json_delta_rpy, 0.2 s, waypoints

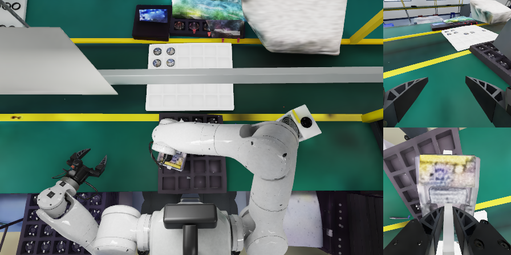R 304 64 208, 9 -2 -100, 27 96 1, 14. L 255 424 145, 75 -28 -59, -36 -93 -2, 90. Camera 154 -1 1113, 23 0 -97, 0 -100 0

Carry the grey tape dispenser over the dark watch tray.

{"right": {"position": {"x": 1.7, "y": 14.1, "z": 1.9}, "rotation": {"roll": 0.5, "pitch": 0.0, "yaw": 0.9}, "grip": 0.00}}
